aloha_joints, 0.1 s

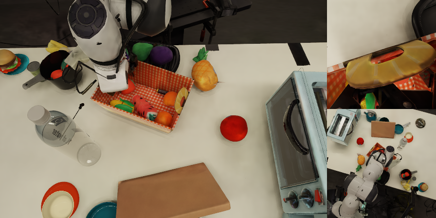R joints -38 31 -1 -118 -5 136 -66, 391 -344 50, -24 8 -97, -50 84 19, 65. Camera 806 -366 631, -42 16 -89, 38 92 -2
[-0.669, 0.550, -0.020, -2.064, -0.087, 2.374, -1.160, 0.74]

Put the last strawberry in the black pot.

[-0.678, 0.601, -0.008, -2.029, -0.063, 2.388, -1.163, 0.75]
